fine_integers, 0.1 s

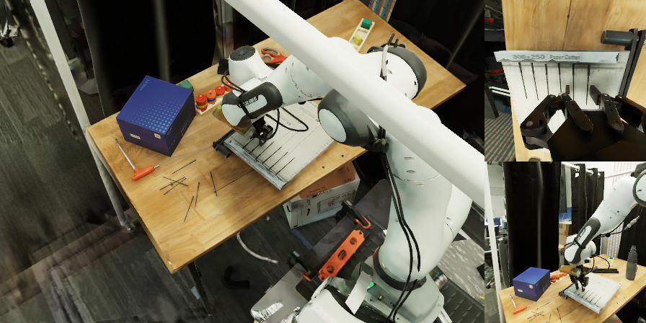R 549 -33 59, -15 -1 -99, 99 4 -15, 40. Camera -41 552 1234, 40 -36 -84, -67 -74 -1
54927,-3334,5880,-20987,-21964,1744,3956

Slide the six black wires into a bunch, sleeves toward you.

54676,-3146,5244,-21065,-22030,1481,3980
